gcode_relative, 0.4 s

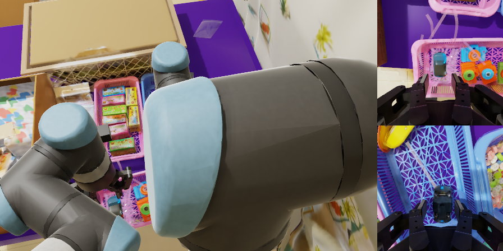R 481 -12 27, 1 0 -100, -16 -99 0, 45. L 281 151 106, 0 0 -100, 18 -98 0, 37. Camera -2 -3 806, 54 -5 -84, -10 -99 0

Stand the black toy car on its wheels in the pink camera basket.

T2 G91 G1 X0.0 Y0.0 Z0.0 A0.0 B0.0 C0.0 S37.5
